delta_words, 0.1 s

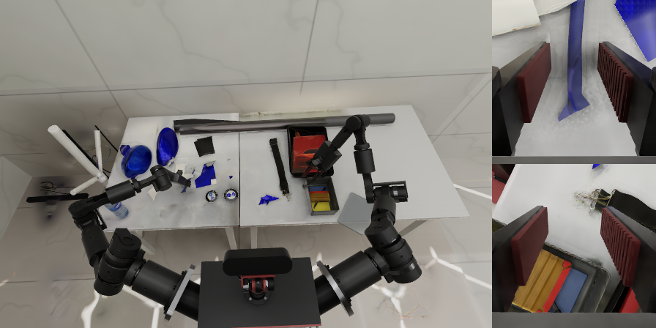R 275 1110 643, -39 90 -20, -44 1 90, 42. L -380 1267 710, 9 94 32, 96 0 -27, 37. Camera 1289, -2 83 55, 100 3 0

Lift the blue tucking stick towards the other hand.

R close 1 L down 3 tipaway 0 open 1
